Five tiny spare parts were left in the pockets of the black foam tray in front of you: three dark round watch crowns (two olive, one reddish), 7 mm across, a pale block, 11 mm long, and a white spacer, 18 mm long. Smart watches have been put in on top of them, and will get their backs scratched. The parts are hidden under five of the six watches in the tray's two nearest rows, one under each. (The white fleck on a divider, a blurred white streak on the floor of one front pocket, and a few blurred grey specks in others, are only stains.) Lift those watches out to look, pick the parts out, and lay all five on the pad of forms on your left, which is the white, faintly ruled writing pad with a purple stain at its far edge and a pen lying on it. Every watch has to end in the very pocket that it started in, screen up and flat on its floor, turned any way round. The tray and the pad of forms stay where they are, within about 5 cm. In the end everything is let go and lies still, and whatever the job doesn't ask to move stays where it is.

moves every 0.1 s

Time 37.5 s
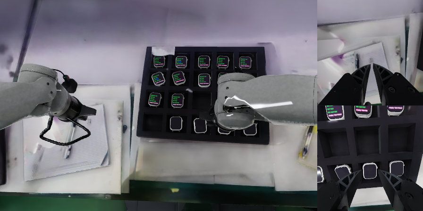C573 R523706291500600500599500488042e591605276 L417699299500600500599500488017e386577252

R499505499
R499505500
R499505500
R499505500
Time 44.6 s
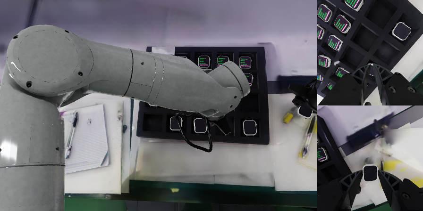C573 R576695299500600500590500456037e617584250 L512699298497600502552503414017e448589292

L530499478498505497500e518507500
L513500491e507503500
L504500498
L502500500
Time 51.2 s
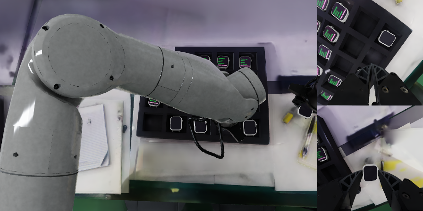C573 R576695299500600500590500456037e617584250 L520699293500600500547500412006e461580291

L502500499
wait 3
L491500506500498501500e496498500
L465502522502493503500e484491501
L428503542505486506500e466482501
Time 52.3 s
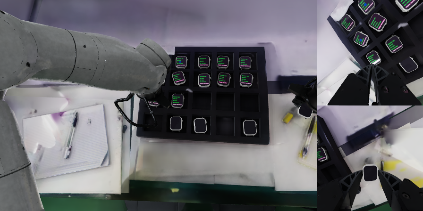C573 R576695299500600500590500456037e617584250 L461698314488599505578512439006e433567286

L371491487502468499500e426475464
L394495467500469495500e431482458
L421500455499472493500e440490456
L448504454499476492500e452497460
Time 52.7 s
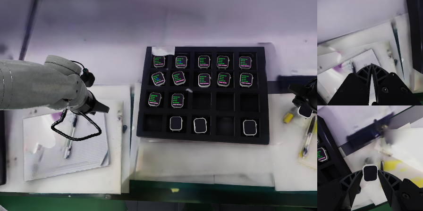C573 R576695299500600500590500456037e617584250 L422698302494600501597506476006e408560272

L471506460499482492500e465501468
L487504475499489495500e479502479
L496502490500496498500e491501491
L499500498
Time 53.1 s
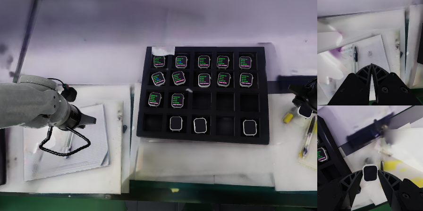C573 R576695299500600500590500456037e617584250 L417699293500600500599500489006e400561264

hold
hold
L500501498
L500501498
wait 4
R496501502500499499500e497500506
R486502505500496496500e490501518
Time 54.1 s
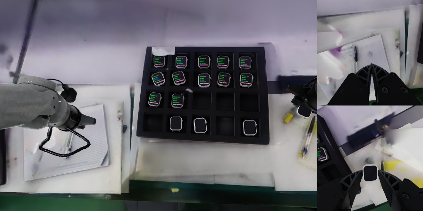C573 R575695300501600500590499457037e615585252 L417699293500600500599500488006e399561264

R471503508500491492500e480504533
R452504507500487491500e470509544
R433506501499485493500e460516549
R419508491499485495500e453523548
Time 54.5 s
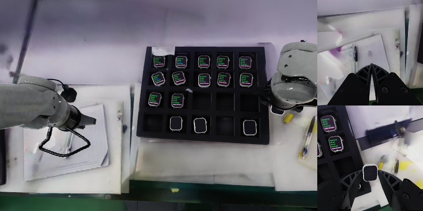C573 R555697301513599501595487472037e603589268 L417699293500600500599500488006e399561264

R413507481499486498500e450528542
R417505473497487500500e453528532
R431502472497490502500e460525522
R456500480498495502500e475516512
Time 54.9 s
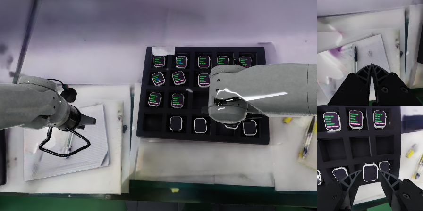C573 R527698293514599501598486486037e587598280 L417699293500600500599500488006e399561264

R482500491e489507505
R495500498
hold
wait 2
R499505499 L500505500
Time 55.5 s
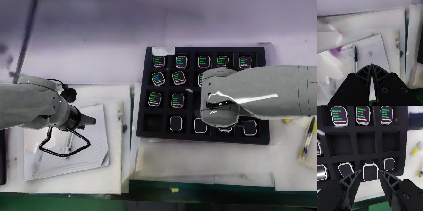C573 R523699291513599500598487488037e585600281 L417699293500600500599500488006e399561264

R500510499 L500510500
R500511499 L500512501
R501511500 L500509501
R500510500 L500507500
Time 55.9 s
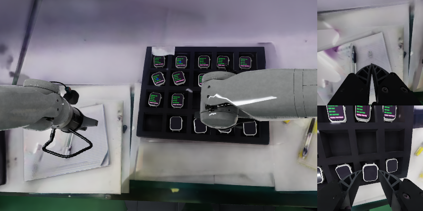C573 R523703291513599500598487488037e584602281 L417703293500600500599500489006e400564266

R500510499 L501505501
R500509499 L501504501
R501508500 L500504502
R500507500 L500503502
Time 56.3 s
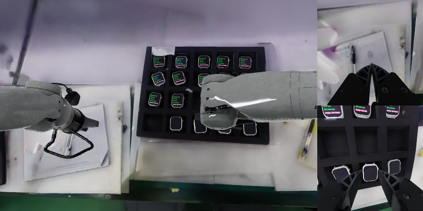C573 R523706291513599500598487488037e583604281 L417705292500600500599500489006e400565267

R500507500 L501503502
R500506500 L501503502
R500506500 L500502502
R499505500 L500501502
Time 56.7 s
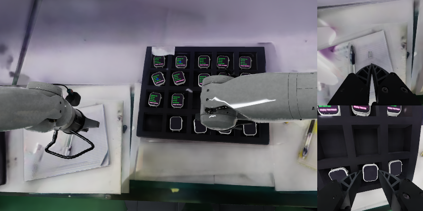C573 R523708291514599500598486488037e582604281 L417706292500600500599500489006e400566268

R498504499 L501502503
R498502499 L501503503
R498501499 L501503502
R498501499 L501503502
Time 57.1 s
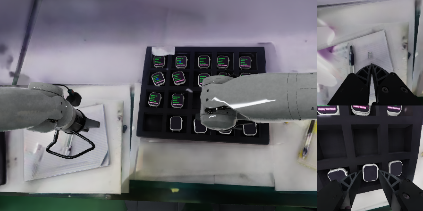C573 R523708291514599500598486488037e582605281 L417708292500600500599500489006e400567268

R498501499 L501504502
R498501499 L500504502
R498501499 L500503502
R498501499 L501503503
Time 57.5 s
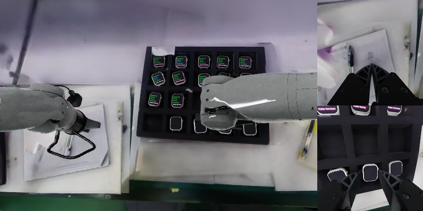C573 R523708291514599500598486488037e582605281 L417709292500600500599500489006e400569269

R498501499 L501503503
R498501499 L501503502
R498501499 L501502502
R498501499 L501500502
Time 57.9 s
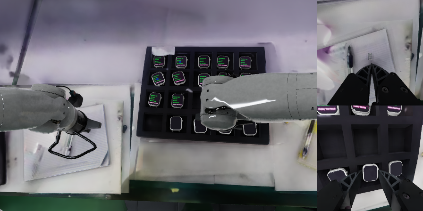C573 R523708291514599500598486488037e582605281 L417710292500600500599500489006e400570269

R498501499 L501500502
R498501499 L501500502
R498501499 L501500502
R498501499 L501500502
R498501499 L501499502
R498501499 L501499502
R498501499 L501500502
R498501499 L501500502
R498501499 L501499502
R498501499 L501499502
R498501499 L501500502
R498501499500499501514 L501499502500500500514
R498501499500499501506 L501499502500500500512
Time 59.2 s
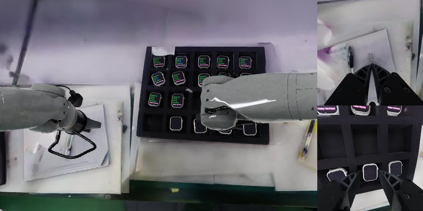C573 R524708291514599500598486488040e582605281 L416710293499600500599501489013e400569269

R497495499 L502493502500500499507
R496490499 L501488501
R497486499 L500485501
R499485501 L500484500
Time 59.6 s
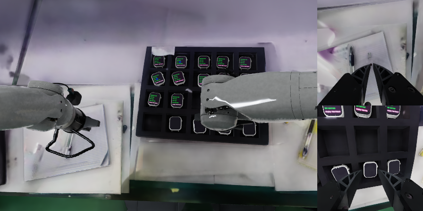C573 R523705290513599500599487489042e583603281 L417706293500600500599500488017e400566268

R500485502 L499484500
R501486502 L499484500
R501486501 L499484501
R501489500 L500488501
